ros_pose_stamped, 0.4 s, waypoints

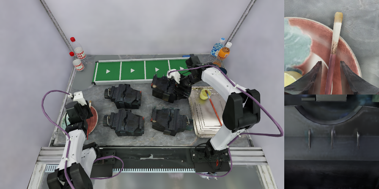R 340 -174 103, 11 49 -86, 96 -28 -4, 79. L 255 381 68, 78 21 -59, 25 -97 0, 22. Camera -104 34 853, 50 2 -87, -2 -100 -3
right_pose: {position: {x: 0.3397, y: -0.1744, z: 0.1030}, orientation: {x: -0.776, y: -0.575, z: -0.198, w: 0.169}}
right_gripper: {position: 0.0786}
left_pose: {position: {x: 0.2554, y: 0.3805, z: 0.0678}, orientation: {x: -0.884, y: -0.114, z: -0.450, w: 0.060}}
left_gripper: {position: 0.0219}

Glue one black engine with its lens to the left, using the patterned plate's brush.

right_pose: {position: {x: 0.3846, y: -0.2093, z: 0.1367}, orientation: {x: -0.875, y: -0.404, z: -0.244, w: 0.106}}
right_gripper: {position: 0.0376}
left_pose: {position: {x: 0.2555, y: 0.3806, z: 0.0680}, orientation: {x: -0.883, y: -0.114, z: -0.451, w: 0.060}}
left_gripper: {position: 0.0216}
